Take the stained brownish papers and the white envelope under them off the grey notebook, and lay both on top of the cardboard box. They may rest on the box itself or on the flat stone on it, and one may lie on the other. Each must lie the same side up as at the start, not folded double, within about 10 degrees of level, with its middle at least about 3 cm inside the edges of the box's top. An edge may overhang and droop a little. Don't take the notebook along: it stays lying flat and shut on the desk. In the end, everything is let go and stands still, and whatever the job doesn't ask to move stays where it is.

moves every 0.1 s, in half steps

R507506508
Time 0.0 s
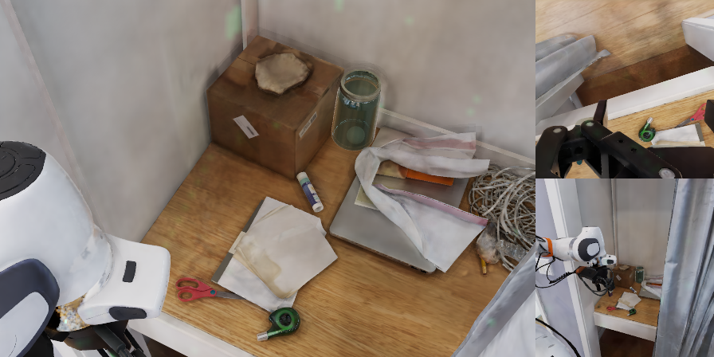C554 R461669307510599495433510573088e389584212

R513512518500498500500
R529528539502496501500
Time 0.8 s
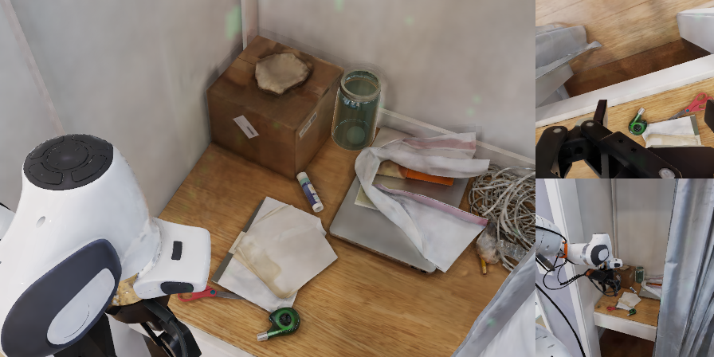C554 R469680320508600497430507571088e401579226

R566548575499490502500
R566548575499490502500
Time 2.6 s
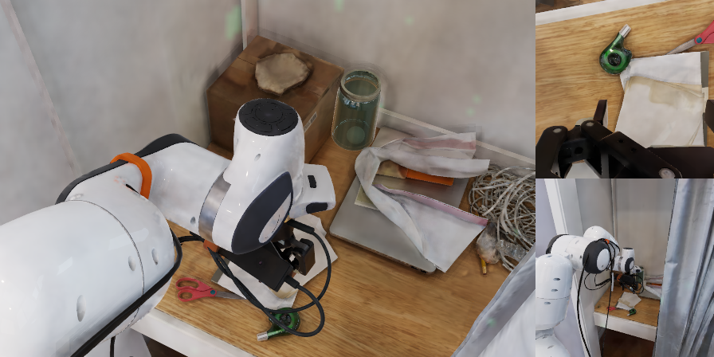C554 R503713366501600501419500558088e446597273

R547530547497494501500
R541522538497494501500
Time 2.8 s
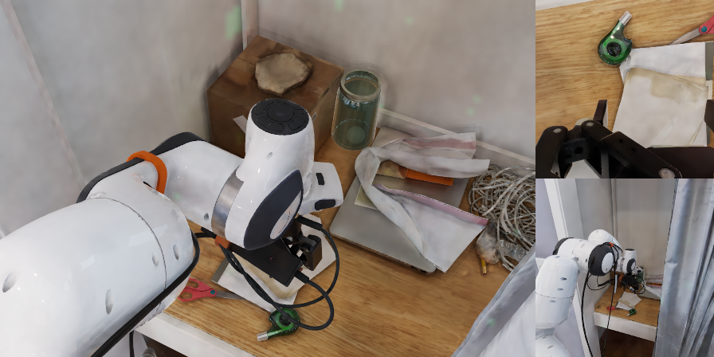C554 R506716369500600502418499558088e449601275

R537516536496494500500
R533514532496494498500
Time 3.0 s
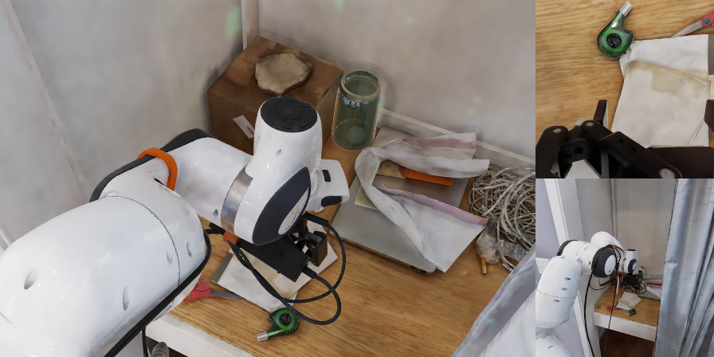C554 R508717371500600502418499557088e451603277

R529512527496494498500
R523510520496496498500
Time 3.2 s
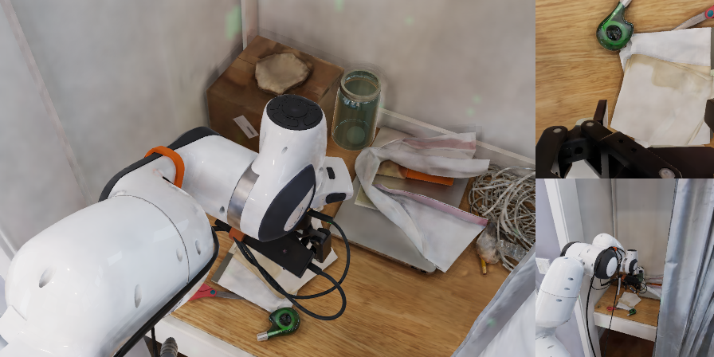C554 R509719373499600502418498557088e452606279

R521508516496496498500
R520506513496496498500
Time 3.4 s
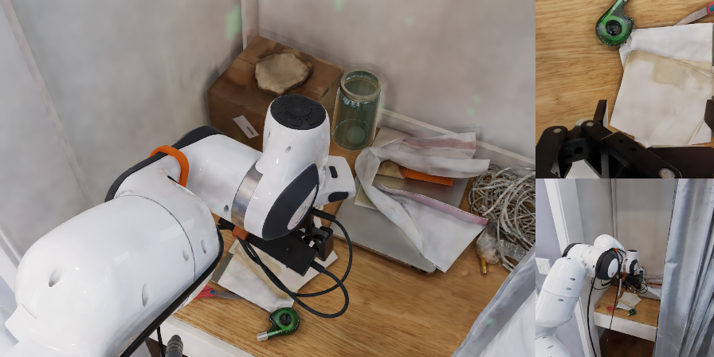C554 R510720375499600502417498556088e453607280

R520506513496494498500
R518506512495494497500
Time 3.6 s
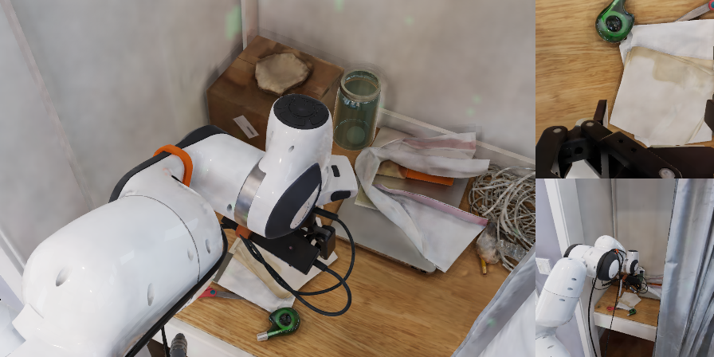C554 R511720376499600503417498556088e454608281

R516504509494496499500
R512502507495496497500
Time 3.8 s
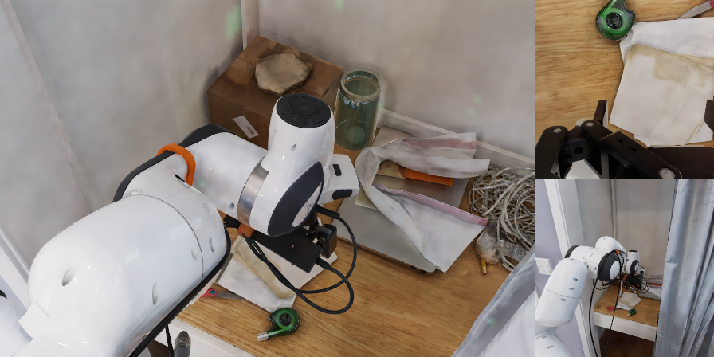C554 R512721376499600502417498556088e454609281

R511498504
R509496500
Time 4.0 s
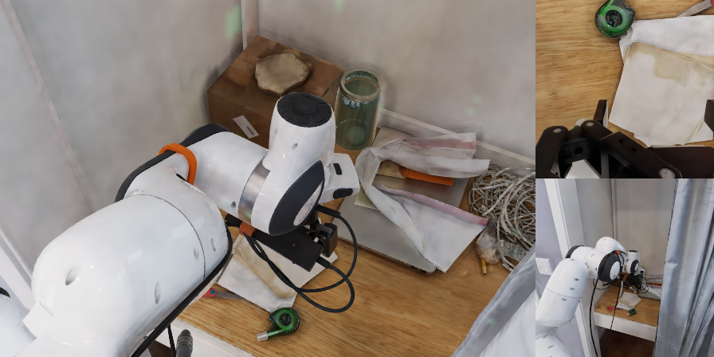C554 R512721377499600502417498555088e454610282

R508496498
R509496496
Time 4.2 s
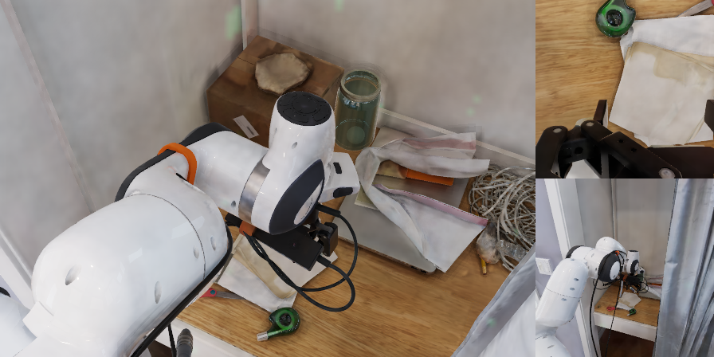C554 R512721377499600502417499555088e454610282

R508496498
R505498498
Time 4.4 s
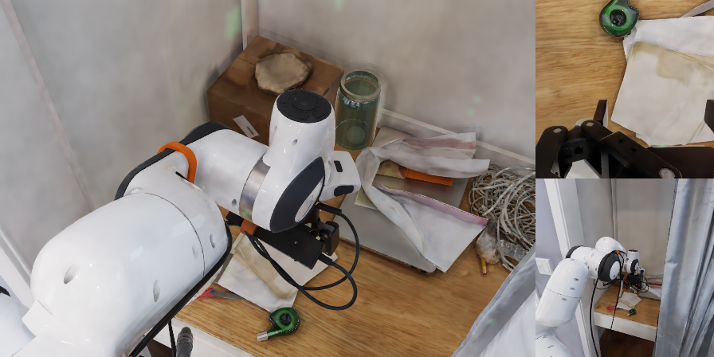C554 R513721377500600501416500555088e454610282

hold
hold
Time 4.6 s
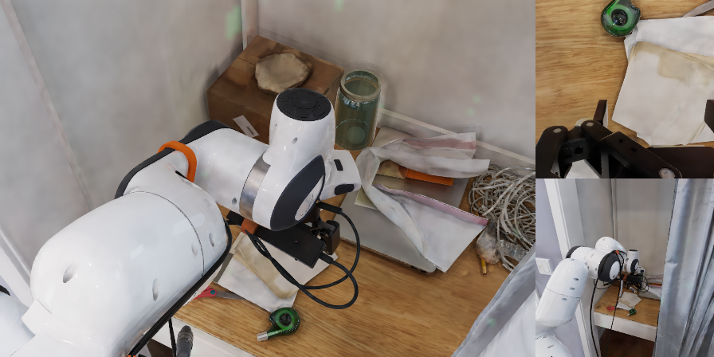C554 R513721377500600500416500554088e454610282

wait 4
R502512501
R503522504501500503500
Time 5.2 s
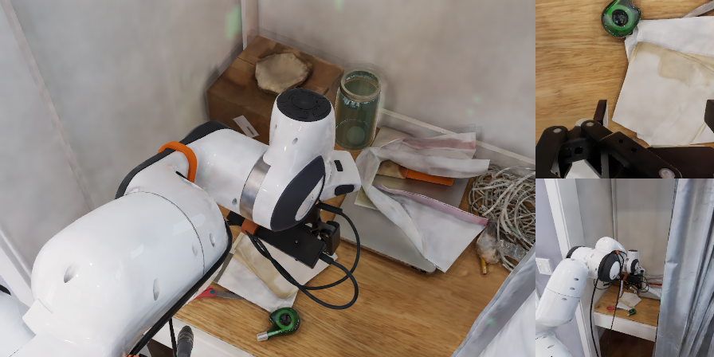C554 R513721377500600500416500554088e454611283

R507552508503500504492
R511576513503500504492
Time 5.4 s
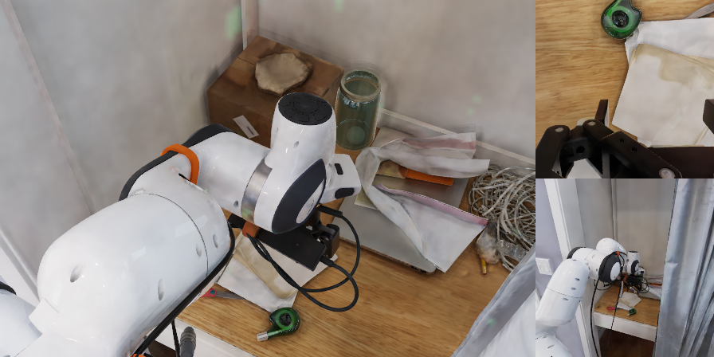C554 R513724376499600499416500554083e455612283

R512566516505500503494
R514576521507502504493
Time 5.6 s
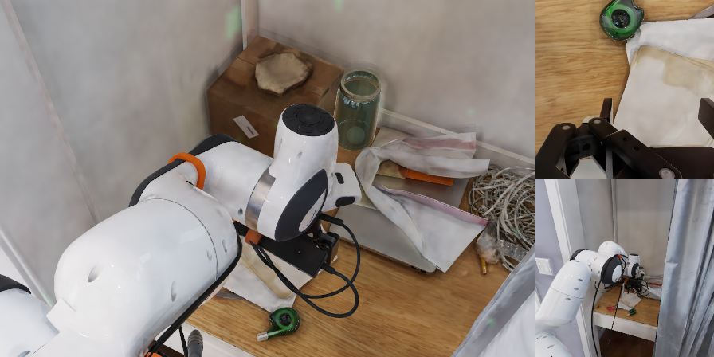C554 R514730377498600499416499554079e457616285

R516578525507502504493
R516570525507502504495
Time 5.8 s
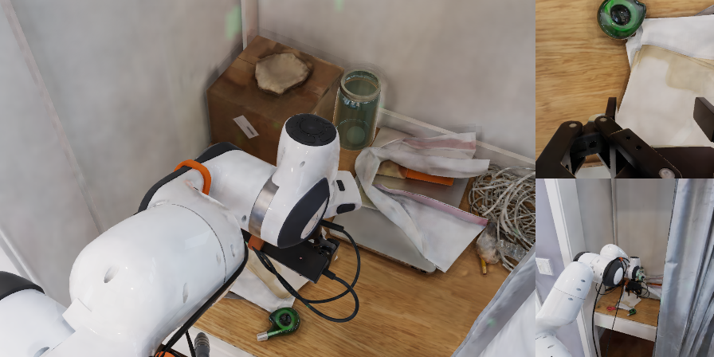C554 R514736377498600499416499554072e458619286

R518578526507500504495
R518584526510500503495
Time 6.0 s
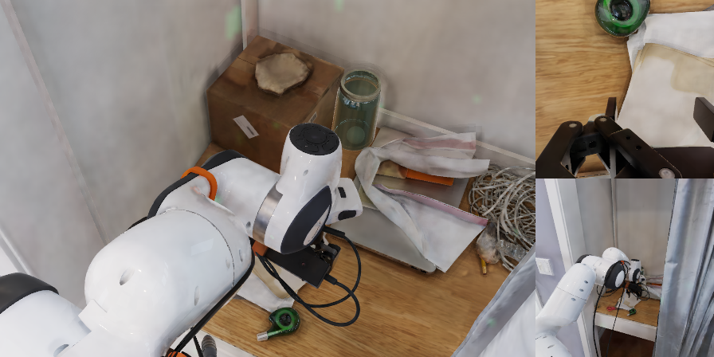C554 R515741378497600499416498554070e459623288

R514564524510502503495
R514554521508502502500
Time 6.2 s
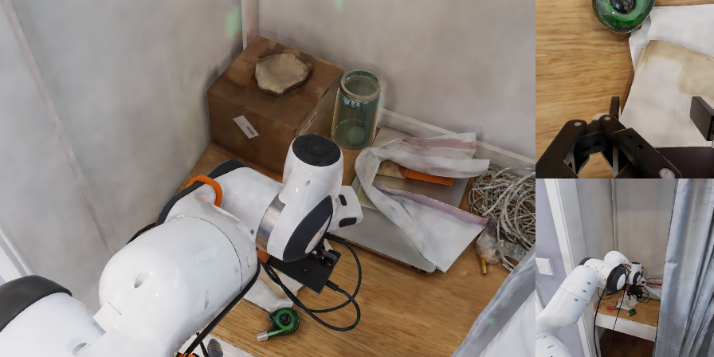C554 R515747379496600500415497553067e461627289

R512544520508502502500
R511534517508502502500
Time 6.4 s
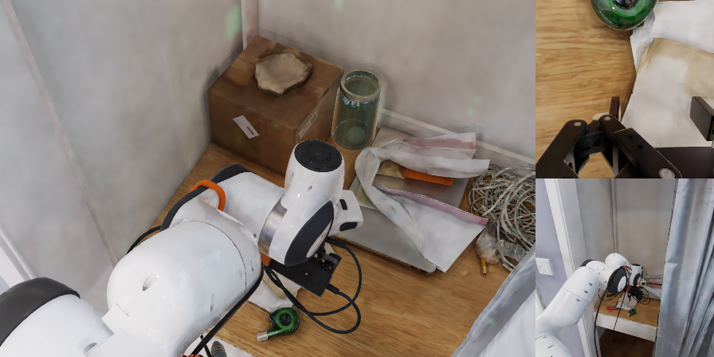C554 R516750379496600500415497553067e462630290

R507530516508502502500
R507524513506502501500
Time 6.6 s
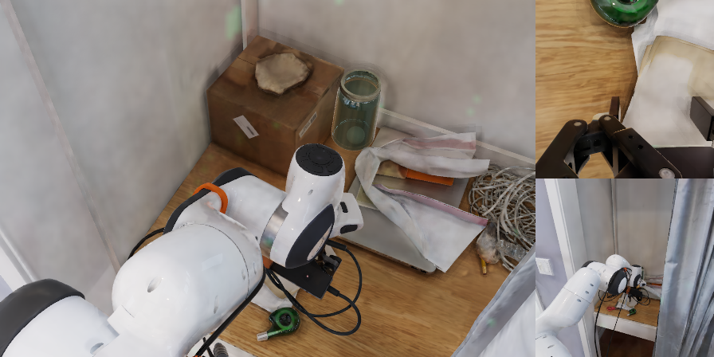C554 R516753380496600500415496553067e462632291

R505518512506502501500
R502506513506502501485
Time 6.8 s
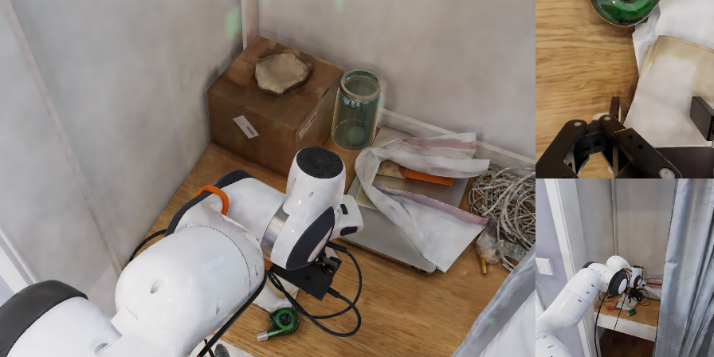C554 R516754380496600500415496553066e462633291

R499498515506502501485
R494496515506504501475
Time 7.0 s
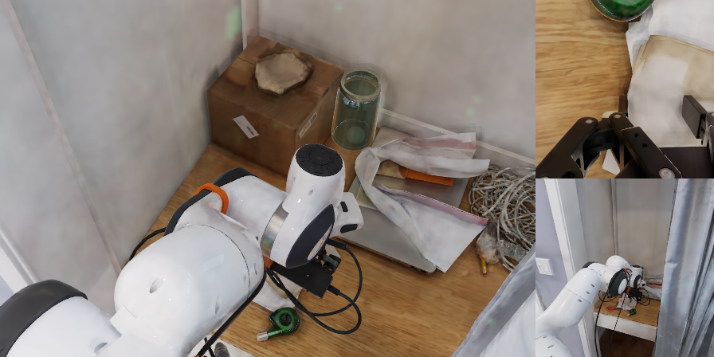C554 R517753381496600501415496553053e462633291

R490500510506504501486
R488502509504504502474
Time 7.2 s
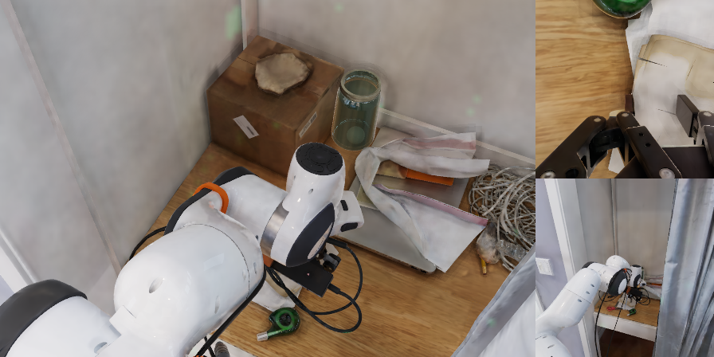C554 R517753381496600501415496553042e462633291

R483502511504504502483
R479504509504504502474
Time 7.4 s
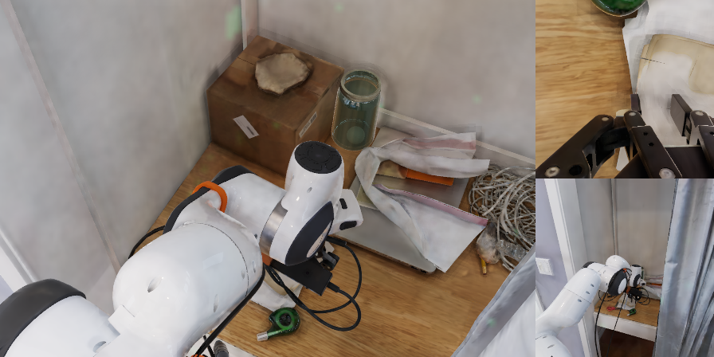C554 R516752382497600501415496552029e462633291

R479506509504504502480
R482508504504506502476
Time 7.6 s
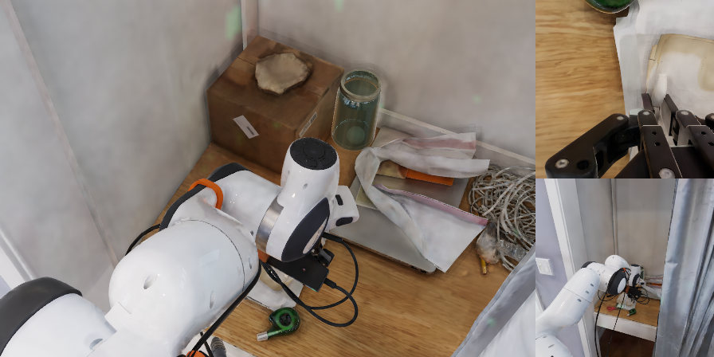C554 R515752384497600502414496552014e461632292

R486510501503506504486
R487510499504508502487
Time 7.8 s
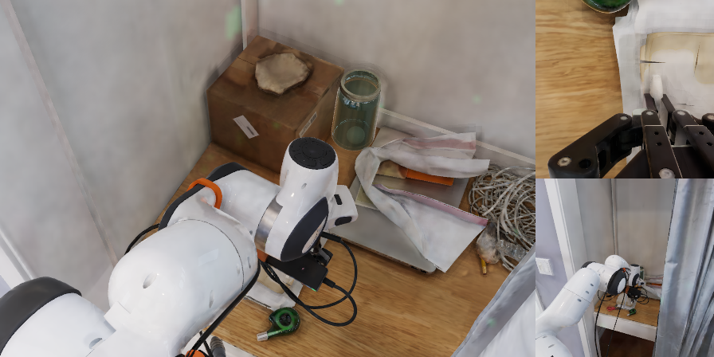C554 R514752384497600502414496551009e461633292

R489510499503508504491
R489510499504508502491
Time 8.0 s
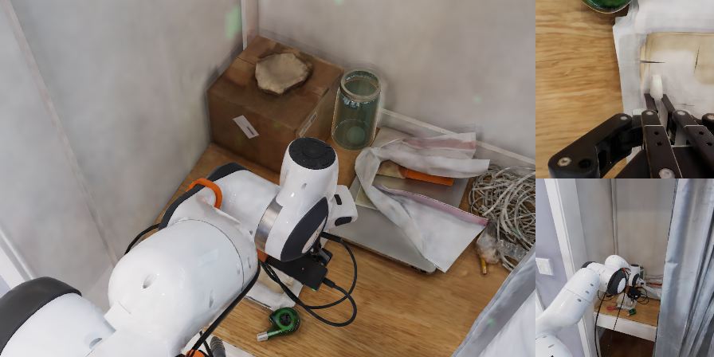C554 R514752384497600502414496552009e461633292

R489510499504506502491
R486502501504506505491
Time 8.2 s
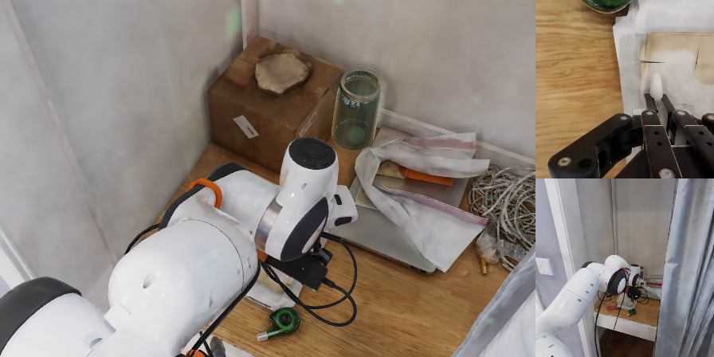C554 R514752384497600502415496552009e461633292

R483496502504506505491
R475472509507506508491
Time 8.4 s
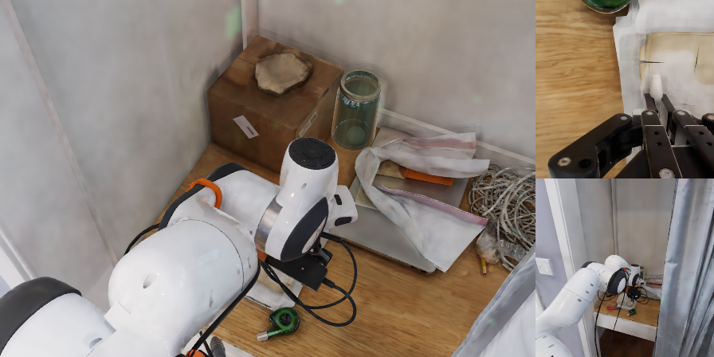C554 R514752384497600502415496552009e461632292

R465450515510506515491
R451416523514506521491
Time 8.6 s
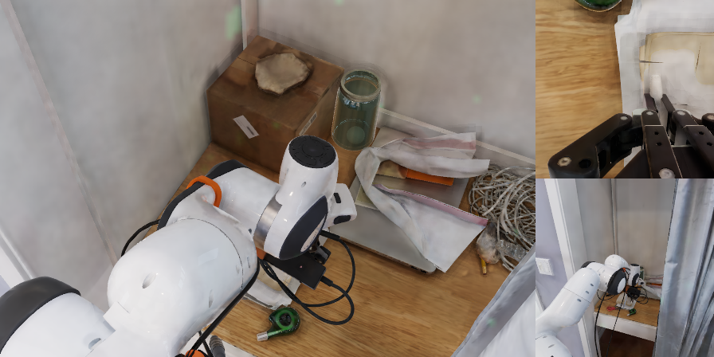C554 R513750386495600504415493553009e461632292

R441386525516504525491
R437362523517506527491
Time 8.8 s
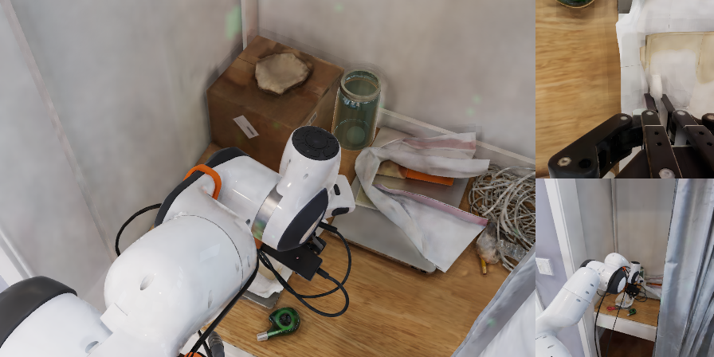C554 R510743389490599508417487554009e461629290

R435348519519508528491
R437340511519516528491
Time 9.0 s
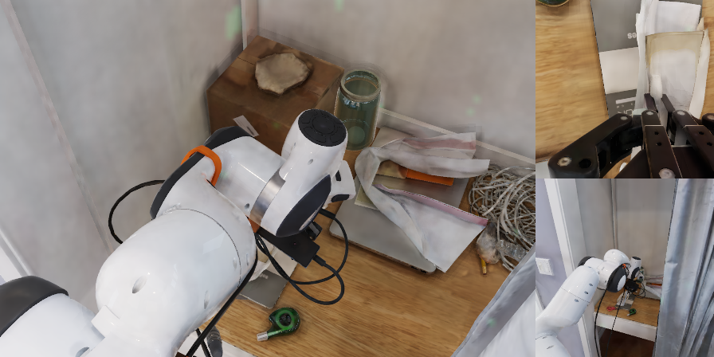C554 R506733392484598513419480555009e461625288

R441338504517522527491
R450344495514528524491
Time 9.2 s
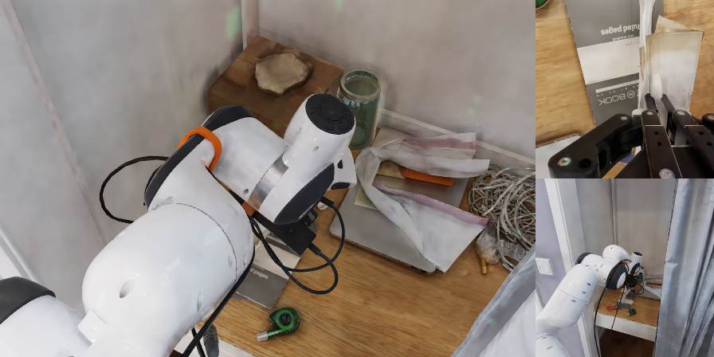C554 R504722395479596519423472558009e460620285

R455352491512534520491
R459382487509530516491
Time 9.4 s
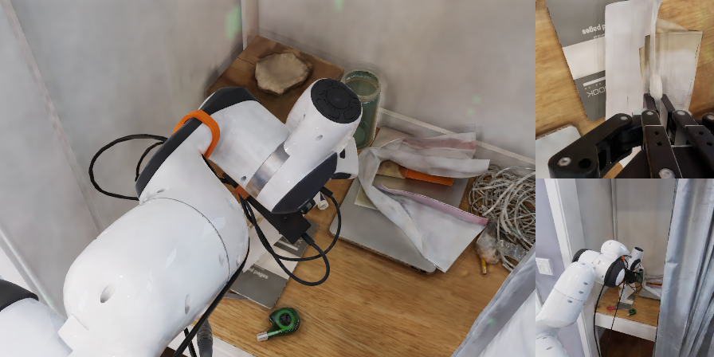C554 R502712396477594524429467563009e459615282

R463410484506524515491
R468446480503516511491
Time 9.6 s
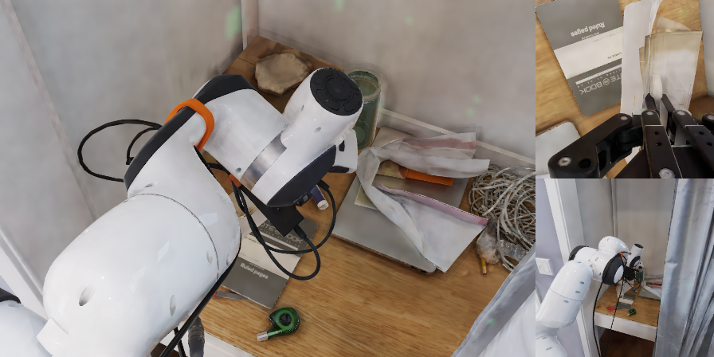C554 R501705396476593526433465566009e457611280

R475472479501510507491
R478484481501506507491
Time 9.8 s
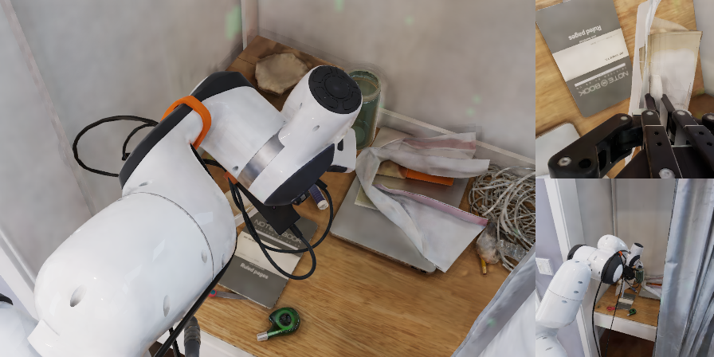C554 R500704396476593527435464567009e457610279

R481488485502504505491
R484486487502504505491
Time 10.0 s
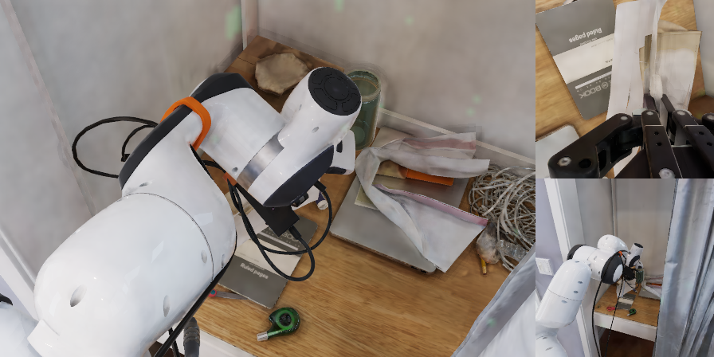C554 R499705395475593526435464567009e457610279

R486484488502504505491
R488484489
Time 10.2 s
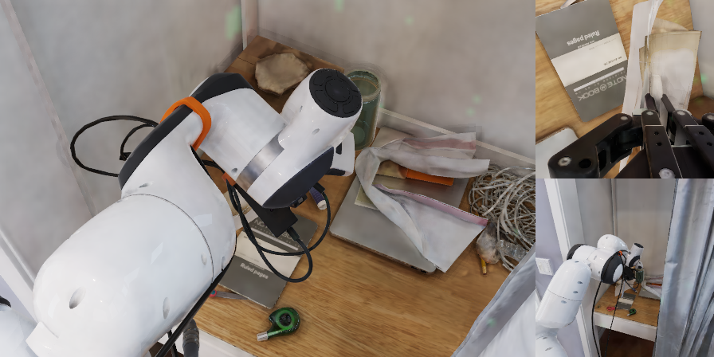C554 R499704395474593527436463567009e456609278

R491488491
R494492494
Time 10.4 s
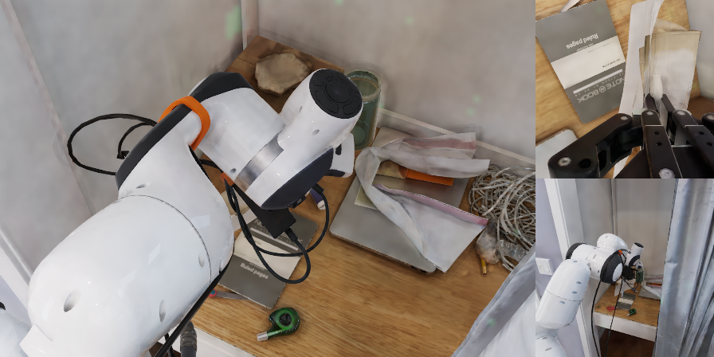C554 R498703394474593527437462568009e456608277

hold
hold
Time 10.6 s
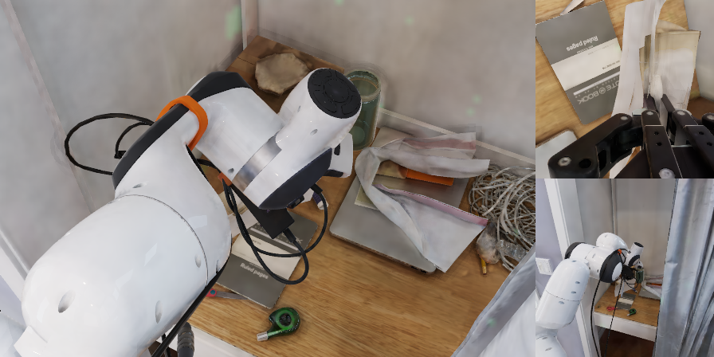C554 R497702393474593527437462568009e456607277

R503504504
R504504505
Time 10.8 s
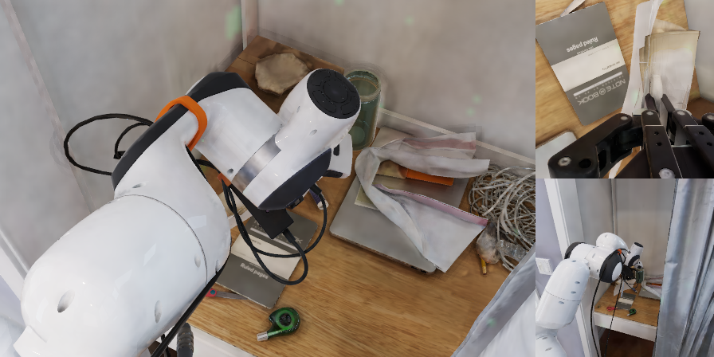C554 R497702393474593527437462568009e456607277

R504502505
R504502505
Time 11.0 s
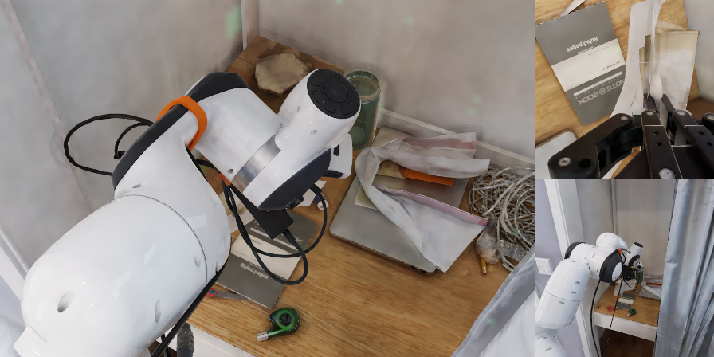C554 R497702393474593527437462568009e456607277

R504502505
R504502505
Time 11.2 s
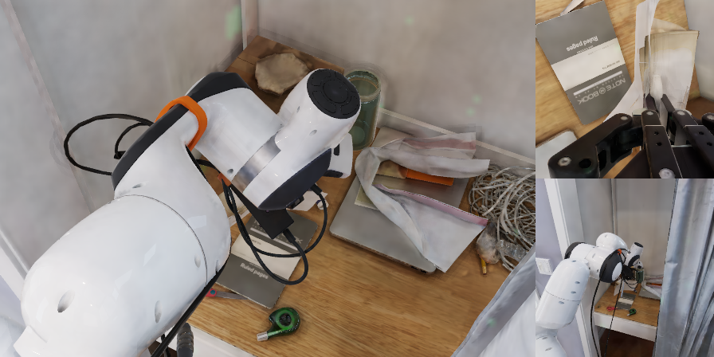C554 R497702393474593527437462568009e456607277

R503504504
R503504504
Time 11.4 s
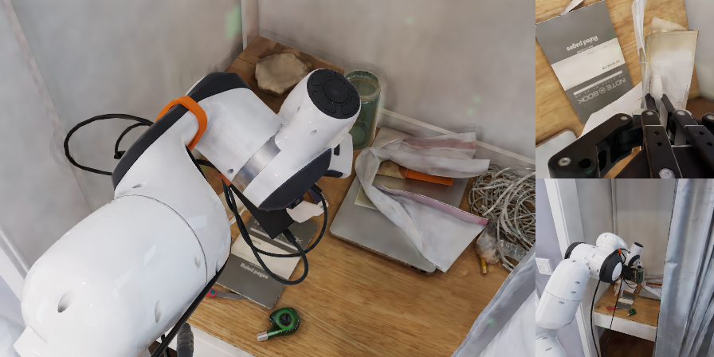C554 R497702393474593527437462568009e456607277

R503504504
R503504504
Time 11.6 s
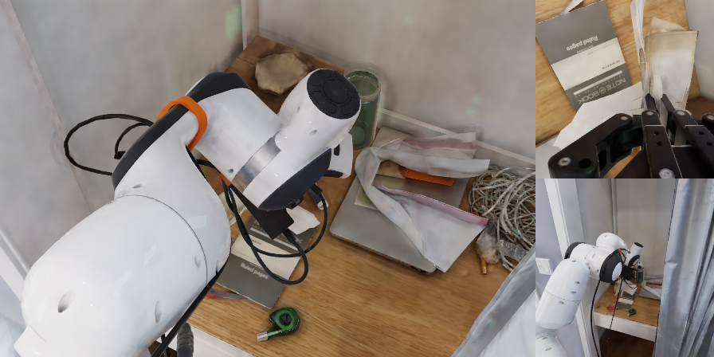C554 R497702393474593527437462568009e456607277

R503502504
R503502504
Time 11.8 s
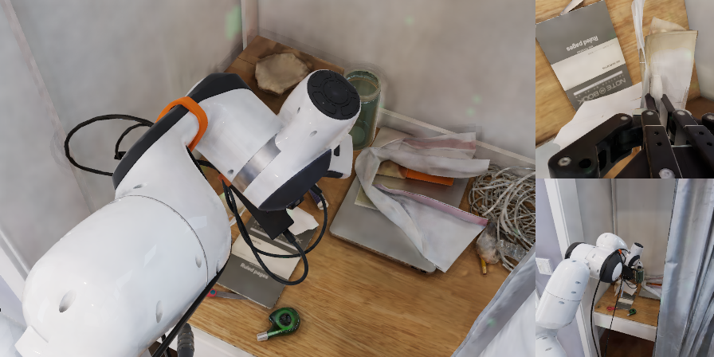C554 R497703393474593527437462568009e456607277

R503500504
R503498504
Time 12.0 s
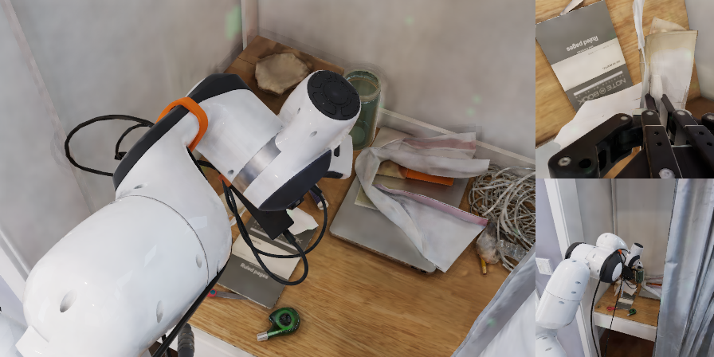C554 R497703393474593527437462568009e456607277

R503498504
R503498504
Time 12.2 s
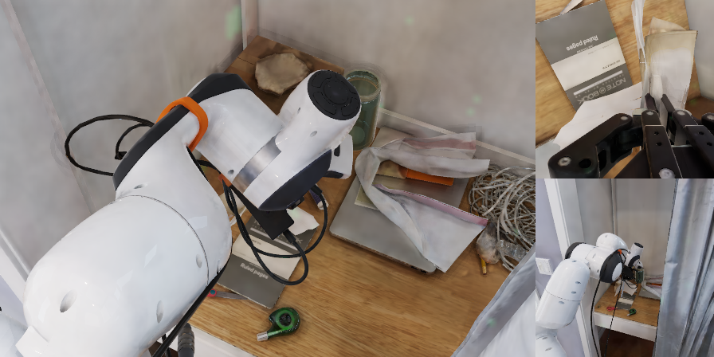C554 R498703393474593527437462568009e456607277

hold
hold
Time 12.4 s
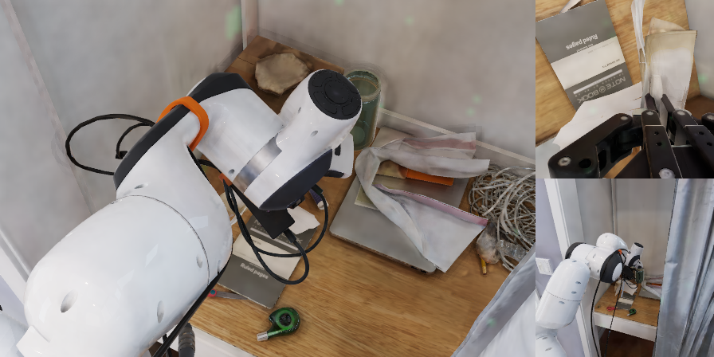C554 R498703394474593528437462568009e456607277

hold
hold
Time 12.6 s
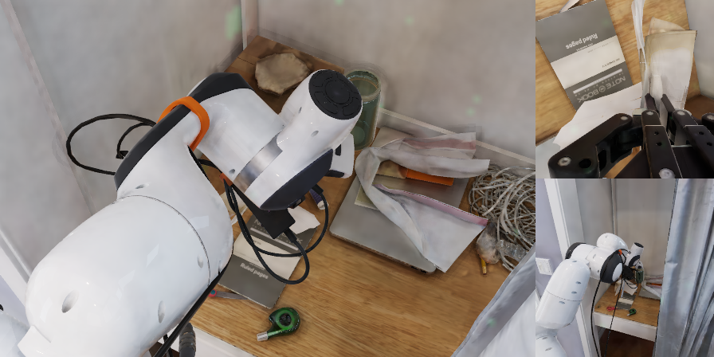C554 R498703394474593528437462568009e456607277

hold
hold
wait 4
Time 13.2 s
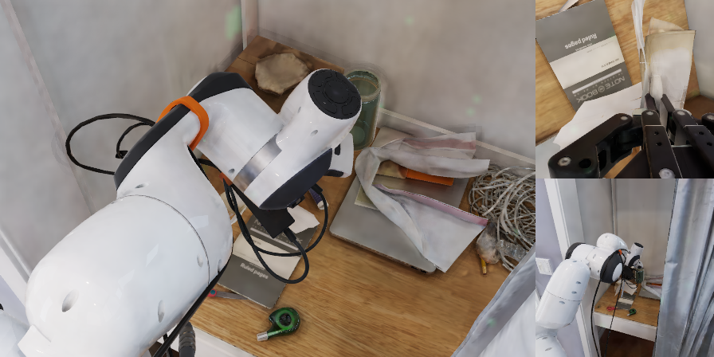C554 R498703394474593528437462568009e456608277

hold
hold
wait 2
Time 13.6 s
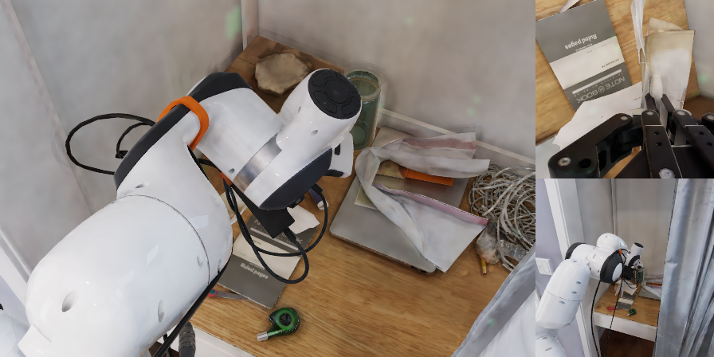C554 R498703394474593528437462568009e456608277

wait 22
R497492505503504499491
R497484510503508499491
R494462524507520499491
R490442535511530501491
